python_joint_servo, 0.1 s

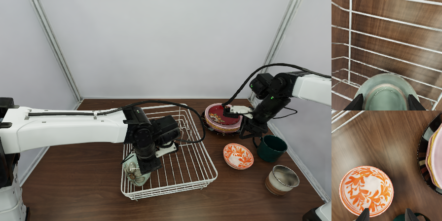R joints 12 94 79 -66 -14 -55, 310 -296 144, 10 26 -96, 92 -39 -1, 41. L joints -64 112 91 -62 -14 7, 215 65 98, 27 1 -96, -90 -34 -26, 53. Camera -87 5 582, 77 0 -63, 0 -100 0
right.servo_j([0.206, 1.637, 1.375, -1.161, -0.240, -0.951])
right.gripper.move(0.041)
left.servo_j([-1.112, 1.951, 1.583, -1.086, -0.252, 0.126])
left.gripper.move(0.053)

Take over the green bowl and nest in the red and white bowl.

right.servo_j([0.257, 1.499, 1.227, -0.957, -0.275, -0.953])
right.gripper.move(0.043)
left.servo_j([-1.137, 2.046, 1.857, -1.341, -0.284, 0.083])
left.gripper.move(0.012)
